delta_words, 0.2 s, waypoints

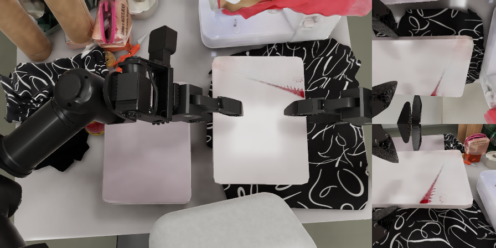R 228 864 187, -69 73 4, 73 69 -2, 77. L 85 864 187, 69 72 -1, 72 -69 -2, 77. Camera 1074, 0 98 19, 100 0 0

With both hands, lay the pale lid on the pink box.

R left 39 up 4 near 11 ccw 2 tipleft 1 close 2 L left 26 up 4 near 8 ccw 1 tipright 1 close 2
